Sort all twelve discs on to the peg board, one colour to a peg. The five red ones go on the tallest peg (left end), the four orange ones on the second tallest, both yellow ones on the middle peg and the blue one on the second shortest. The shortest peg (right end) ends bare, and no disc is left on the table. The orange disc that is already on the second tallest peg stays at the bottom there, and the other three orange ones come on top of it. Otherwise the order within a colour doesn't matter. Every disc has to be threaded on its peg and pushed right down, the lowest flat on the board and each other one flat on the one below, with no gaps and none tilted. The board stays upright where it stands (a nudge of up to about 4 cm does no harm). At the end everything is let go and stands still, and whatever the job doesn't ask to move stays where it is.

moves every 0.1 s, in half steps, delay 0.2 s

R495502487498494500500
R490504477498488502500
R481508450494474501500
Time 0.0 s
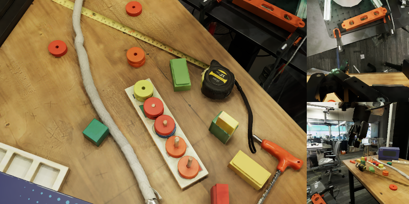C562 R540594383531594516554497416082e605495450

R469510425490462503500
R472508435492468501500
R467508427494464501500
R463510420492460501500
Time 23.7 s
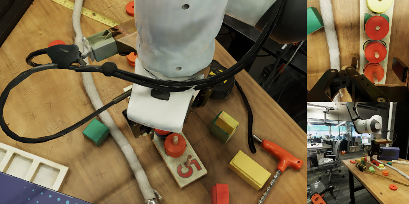C562 R505633308499600499588501548056e560505394

R501512512
R503518508
R501518506
R500514504
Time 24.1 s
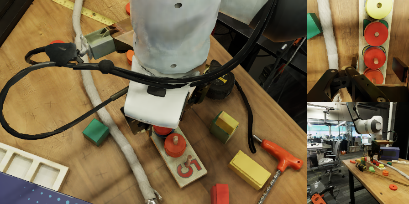C562 R505634310499600500588500548056e560505394

R498512502
R498510502
R498510500
R498510502
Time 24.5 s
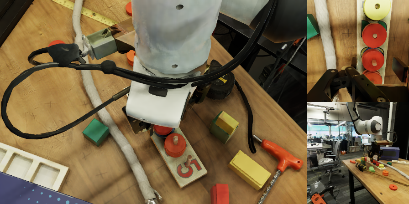C562 R505635310500600500588500548056e560505394

R498508500
R496508500
R498506498
R498504498
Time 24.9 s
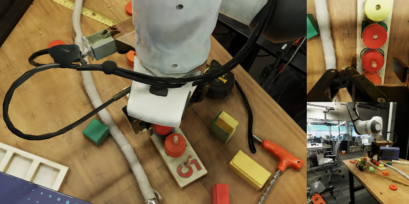C562 R505636311500600500587500549056e560505394

R500502496
hold
hold
hold
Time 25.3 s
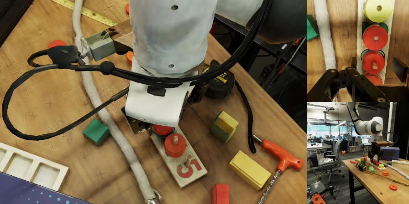C562 R505636311500600500587500549056e560506394

hold
hold
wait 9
R500500502502500500463
R500500502502500500463
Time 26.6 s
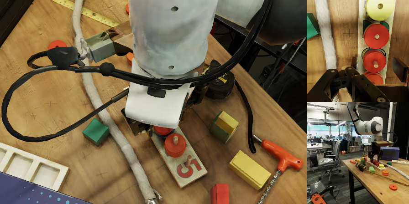C562 R505636310500600500587500549056e559506393

R500500502502500500465
R500500502502500500474
R500500504502500500483
R500500504502500500483
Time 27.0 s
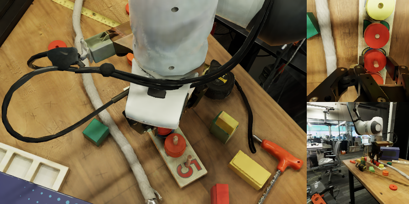C562 R505636310500600500587500549036e559506393

R500500504502500500483
hold
hold
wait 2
R502492504
